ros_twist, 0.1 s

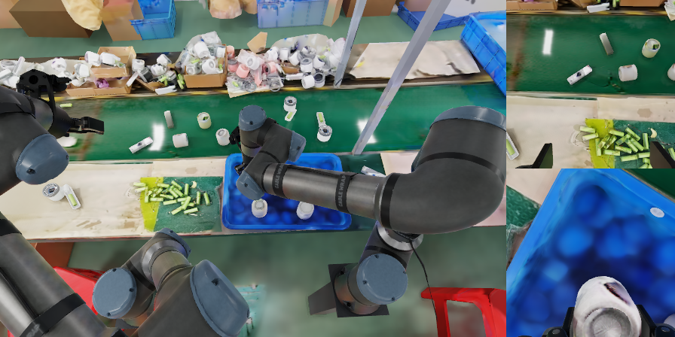R 393 -30 118, 0 0 -100, 49 -87 0, 57. L 370 413 426, 48 1 -88, 2 -100 0, 88. Camera -98 -22 975, 51 -1 -86, -5 -100 -2

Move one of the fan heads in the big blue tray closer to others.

right_twist: {linear: {x: 0.056, y: -0.360, z: 0.009}, angular: {x: 0.00, y: 0.00, z: -1.04}}
right_gripper: {position: 0.039}
left_twist: {linear: {x: 0.000, y: 0.000, z: 0.000}, angular: {x: 0.00, y: 0.00, z: 0.00}}
left_gripper: {position: 0.088}
